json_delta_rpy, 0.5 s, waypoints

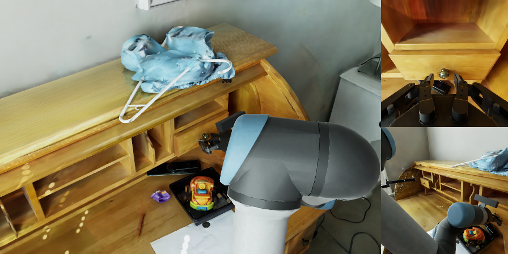R 726 -86 30, 82 28 -50, 32 -95 0, 42. Camera -105 258 798, 74 -25 -62, -33 -95 0

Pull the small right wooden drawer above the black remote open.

{"arm": {"position": {"x": 0.0, "y": 0.0, "z": -0.5}, "rotation": {"roll": 0.0, "pitch": 0.1, "yaw": 0.1}, "grip": 0.00}}
